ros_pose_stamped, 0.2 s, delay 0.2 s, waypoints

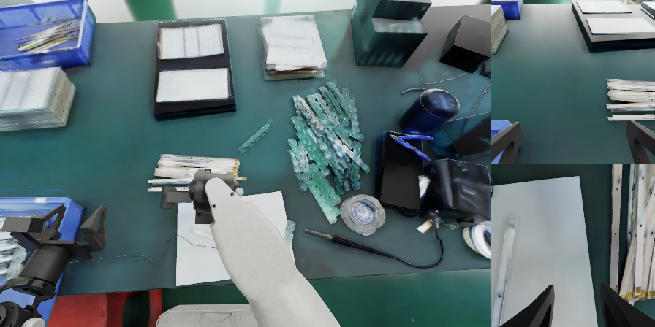R 485 -30 67, 17 17 -97, 99 -2 17, 39. L 451 234 134, 94 -3 -35, -3 -100 3, 89. Camera 333 -113 624, 42 0 -91, 0 -100 0
right_pose: {position: {x: 0.4848, y: -0.0300, z: 0.0670}, orientation: {x: -0.704, y: -0.700, z: -0.119, w: 0.000}}
right_gripper: {position: 0.0393}
left_pose: {position: {x: 0.4507, y: 0.2341, z: 0.1338}, orientation: {x: 0.821, y: -0.001, z: 0.570, w: 0.020}}
left_gripper: {position: 0.0892}

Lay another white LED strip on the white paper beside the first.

right_pose: {position: {x: 0.5293, y: 0.0029, z: 0.0744}, orientation: {x: -0.696, y: -0.706, z: -0.133, w: -0.011}}
right_gripper: {position: 0.0397}
left_pose: {position: {x: 0.4507, y: 0.2361, z: 0.1321}, orientation: {x: 0.821, y: -0.001, z: 0.570, w: 0.020}}
